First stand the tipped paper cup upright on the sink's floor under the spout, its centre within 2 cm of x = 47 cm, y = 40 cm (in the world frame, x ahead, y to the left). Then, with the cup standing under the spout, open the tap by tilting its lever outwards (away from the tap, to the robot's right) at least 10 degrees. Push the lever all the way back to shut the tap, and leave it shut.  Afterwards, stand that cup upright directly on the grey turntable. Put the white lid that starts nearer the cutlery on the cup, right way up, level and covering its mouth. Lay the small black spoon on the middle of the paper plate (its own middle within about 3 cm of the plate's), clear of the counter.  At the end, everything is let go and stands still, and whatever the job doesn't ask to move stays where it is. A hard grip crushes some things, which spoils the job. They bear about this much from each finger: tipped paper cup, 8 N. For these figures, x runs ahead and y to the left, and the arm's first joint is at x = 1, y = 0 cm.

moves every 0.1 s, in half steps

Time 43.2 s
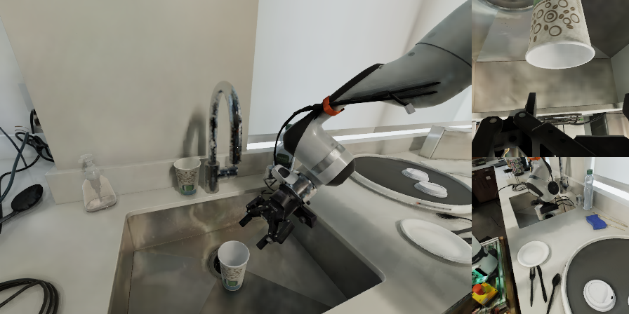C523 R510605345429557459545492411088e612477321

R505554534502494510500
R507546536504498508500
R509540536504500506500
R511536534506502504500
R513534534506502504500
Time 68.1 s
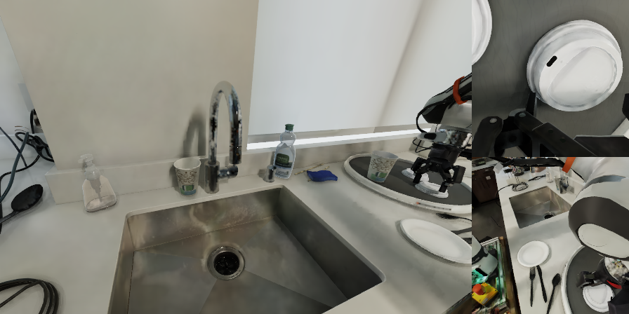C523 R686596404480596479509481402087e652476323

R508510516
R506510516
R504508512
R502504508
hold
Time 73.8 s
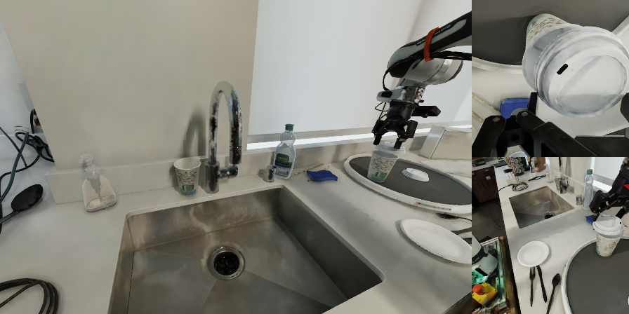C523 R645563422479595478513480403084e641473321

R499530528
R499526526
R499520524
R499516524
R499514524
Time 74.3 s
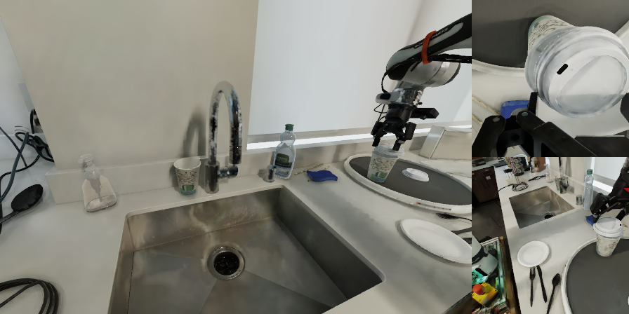C523 R645565422480595478513480403084e641474322

R499514524
R501514520
R502510516
R504504510
R506500508
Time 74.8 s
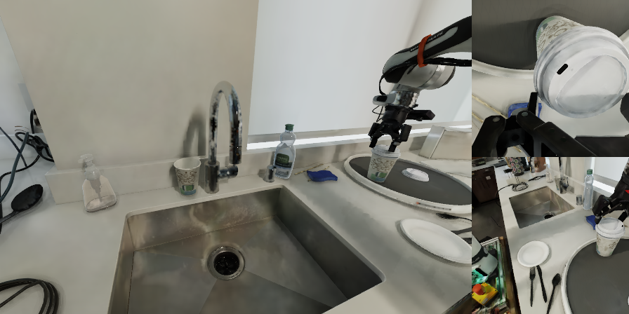C523 R644567425480596479511481402084e641475324

R506496504
R506496500
R502498496
R500500494
R500500494
R500500494
R502500494
R502500494
R502500494
R502500494
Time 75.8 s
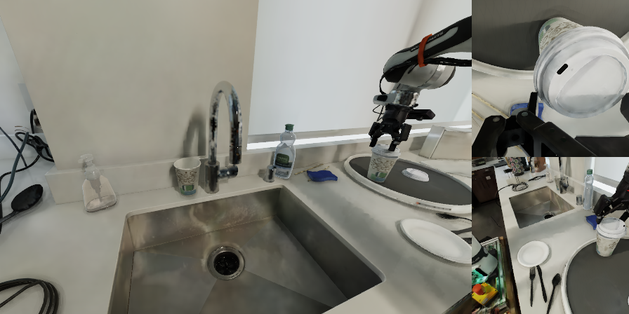C523 R645567426480596479511481402084e641475324

R502500496
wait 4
R500504498
R498508496
R498510496
R498514496
R498516498
R498518500
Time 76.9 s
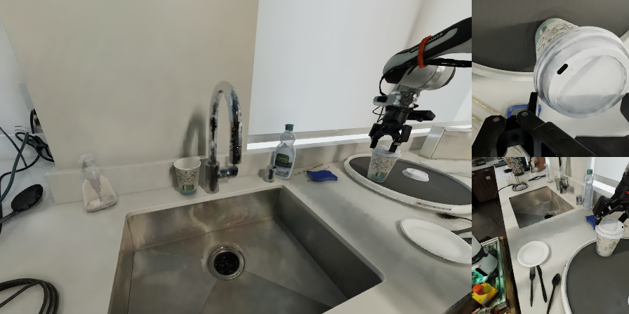C523 R645568425480596478511480403084e641475324

R498518502
R498518502
R498516504
R498512506
R498512506
R498512506
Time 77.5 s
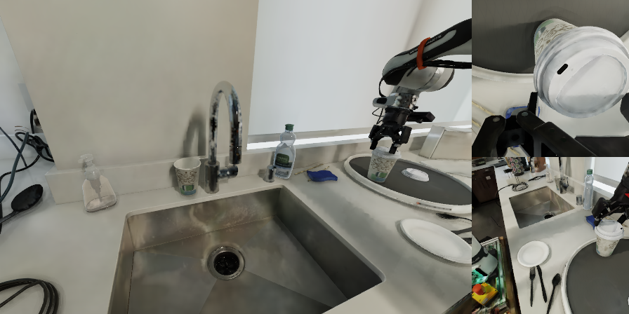C523 R645569424480595478511479403084e641475324

R498512506
R498510504
R500510500
R500510498
R500508496
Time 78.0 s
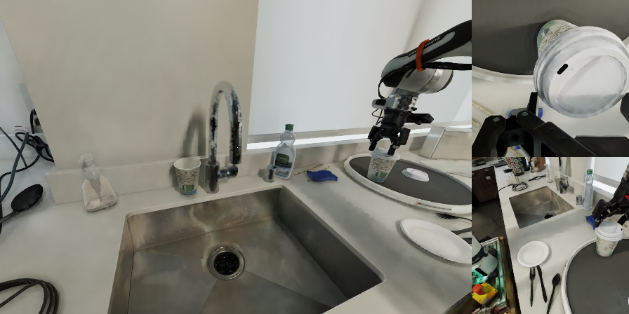C523 R645571425480596479511481402084e641475324

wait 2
R500496500
R500494500
R500494500
R500494500
R500494500500498502514
R500494500
R500494500
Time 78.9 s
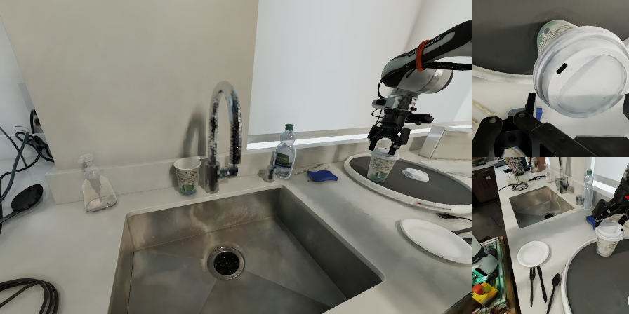C523 R645571425480596479512481403088e641475324

R500494500
R500494502
R500494502
R500494502
R498494502
R498494502
R498494502
R492488500
R486482498
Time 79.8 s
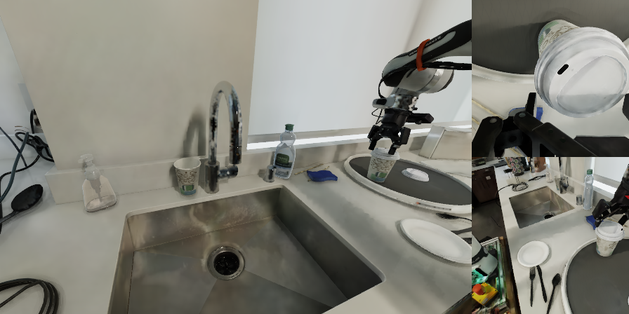C523 R645570425480596479512481402088e641475324

R482462497
R480444495
R497428476500506496500
R515422458502510494500
R538442437502516492500
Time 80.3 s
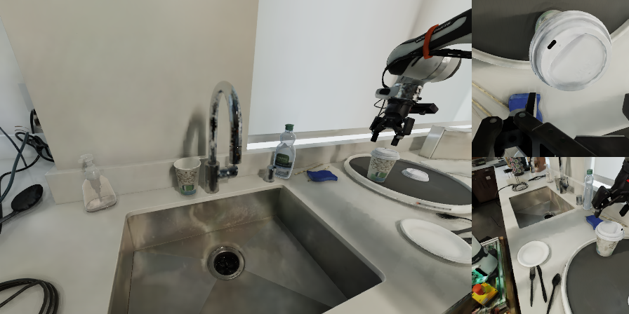C523 R644560424479596481511483402088e641472320

R554466416504518488500
R563490404502518486500
R565504400504518486500
R565512400506520486500
R565514402508520484500
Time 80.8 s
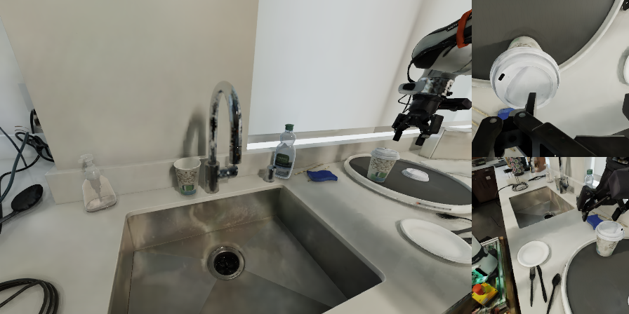C523 R654556412482597484502484401088e642465308

R563518402508520484500
R561522404508520484500
R561528404508520484500
R561536408508518484500
R559542410510518484500
